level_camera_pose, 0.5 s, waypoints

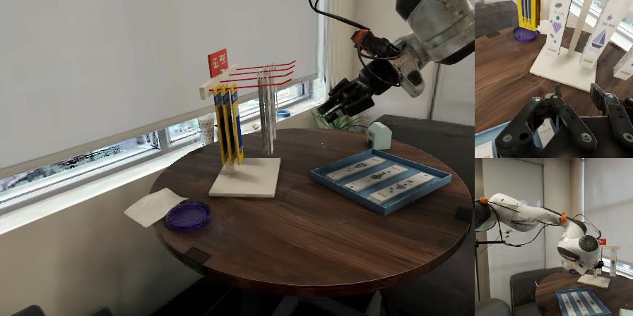R 195 221 738, -83 55 -1, -10 -13 99, 47. Camera 386, -4 39 92, 100 9 0
R549555434417555499490487599047

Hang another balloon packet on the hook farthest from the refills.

R567572423467594496463491593047
